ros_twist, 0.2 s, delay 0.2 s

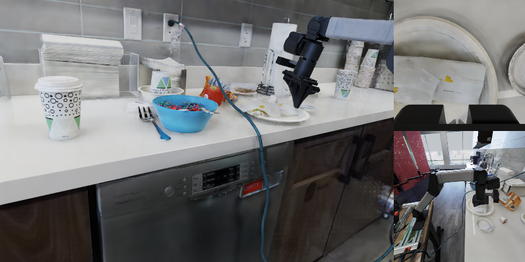R 450 -45 50, 20 8 -98, -45 -88 -17, 4. Camera 133 801 234, 63 -70 -35, -72 -69 8

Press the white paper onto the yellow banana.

twist: {linear: {x: 0.000, y: 0.000, z: -0.025}, angular: {x: 0.00, y: 0.02, z: 0.00}}
gripper: {position: 0.006}
